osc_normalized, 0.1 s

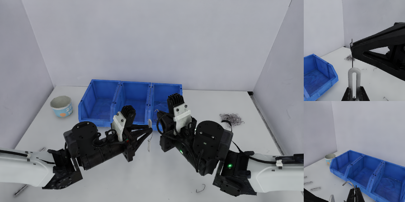R 280 -23 299, 83 56 -2, 56 -83 1, 3. L 264 17 257, 57 -82 -2, -82 -57 0, 12. Camera -133 0 706, 76 1 -65, 2 -100 2

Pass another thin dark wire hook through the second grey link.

[0.000, 0.002, 0.000, 0.000, 0.000, 0.000, 0.97, 0.000, 0.000, 0.000, 0.000, 0.000, 0.000, 0.81]
